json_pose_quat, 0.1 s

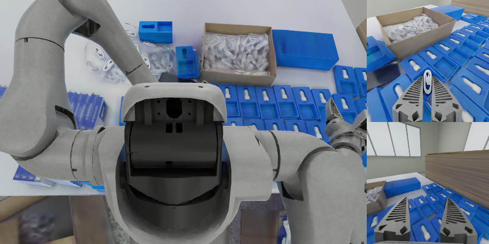R 252 -573 158, 75 -54 -38, -58 -81 0, 119. L 354 -126 4, 46 -40 -79, -66 -75 0, 26. Camera -115 -8 810, 44 -1 -90, 0 -100 1
{"right": {"position": [0.252, -0.573, 0.158], "rotation": [0.172, 0.789, -0.255, 0.531], "gripper": 0.119}, "left": {"position": [0.354, -0.126, 0.004], "rotation": [0.115, 0.886, -0.331, 0.303], "gripper": 0.026}}

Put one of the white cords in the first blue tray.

{"right": {"rotation": [0.172, 0.790, -0.254, 0.531]}, "left": {"position": [0.353, -0.126, 0.001], "rotation": [0.116, 0.886, -0.334, 0.301], "gripper": 0.039}}
